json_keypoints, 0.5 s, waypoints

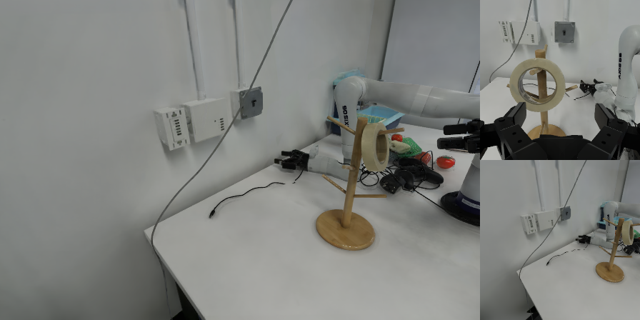R 521 -141 320, 95 11 -30, 12 -99 0, 85. Camera 432 484 532, 70 -55 -45, -64 -77 -7
{"arm": {"points": [407.2, -154.5, 355.9, 514.6, -89.0, 319.8, 527.1, -193.0, 320.2]}}

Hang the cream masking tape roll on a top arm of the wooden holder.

{"arm": {"points": [404.8, -154.7, 356.0, 512.2, -89.2, 319.8, 524.6, -193.3, 320.1]}}
